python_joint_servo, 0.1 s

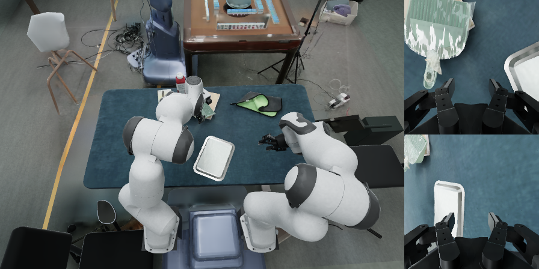R joints -5 -18 -21 -161 40 132 -81, 348 -295 162, 17 55 -82, -25 -78 -58, 55. L joints -37 17 19 -123 -9 140 -7, 545 71 126, 2 -1 -100, -76 -65 0, 55. Camera -157 41 1217, 48 0 -88, 0 -100 0
right.servo_j([-0.083, -0.323, -0.361, -2.814, 0.690, 2.302, -1.422])
right.gripper.move(0.055)
left.servo_j([-0.650, 0.299, 0.333, -2.147, -0.160, 2.446, -0.124])
left.gripper.move(0.055)

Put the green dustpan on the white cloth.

left.servo_j([-0.577, 0.377, 0.334, -2.027, -0.178, 2.379, 0.019])
